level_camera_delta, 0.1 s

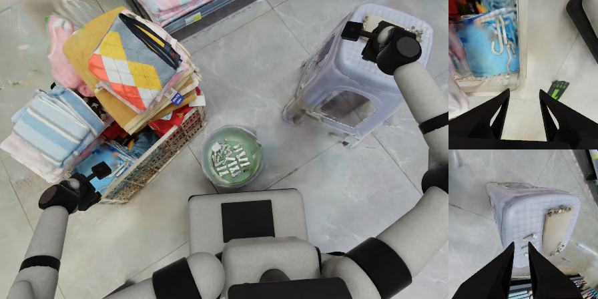R 431 691 450, 15 94 32, 39 -35 85, 23. L -430 867 43, 0 100 -7, 71 -5 -70, 50. Camera 1249, 0 98 22, 100 0 0

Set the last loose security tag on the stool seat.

R481487484500500500501 L500500500500500500501
